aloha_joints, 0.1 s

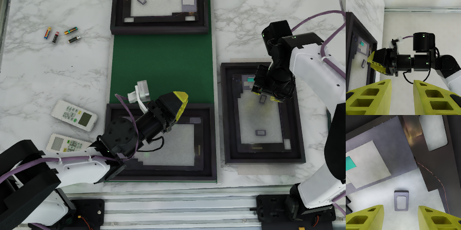R joints 11 103 71 -59 -1 32, 309 -252 50, -2 0 -100, -39 -92 1, 33. L joints -50 92 22 69 0 -89, 260 -17 168, 63 -78 -2, 1 -2 100, 20. Camera -1 -2 856, 30 2 -95, -2 -100 -3
[-0.865, 1.610, 0.385, 1.202, 0.007, -1.560, 0.21, 0.187, 1.790, 1.231, -1.026, -0.009, 0.557, 0.35]

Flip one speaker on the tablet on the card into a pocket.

[-0.865, 1.610, 0.385, 1.202, 0.007, -1.560, 0.22, 0.181, 1.797, 1.209, -0.985, -0.011, 0.560, 0.36]
